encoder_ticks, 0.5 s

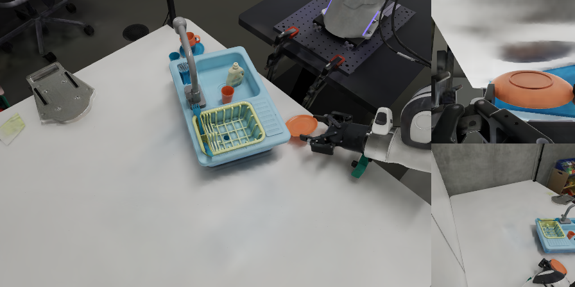R joints 75 56 -24 -119 -24 123 157, 354 149 46, 14 -87 -48, 99 16 1, 87. Camera 818 228 657, -32 -33 -89, -73 68 1
2907,2690,1770,689,1778,3453,3835,87

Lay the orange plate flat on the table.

2916,2706,1757,701,1807,3470,3808,88
